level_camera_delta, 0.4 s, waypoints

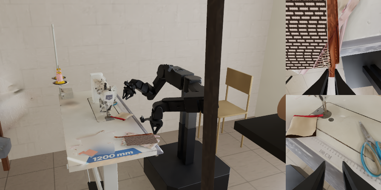R -148 734 1935, -47 58 -67, -82 0 58, 30. L 76 775 1426, -10 100 -2, -17 1 99, 11. Base. Camera 805, 0 34 94, 100 0 0

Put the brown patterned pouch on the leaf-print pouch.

R500501501499501499501 L504505500500500500489 B500500500
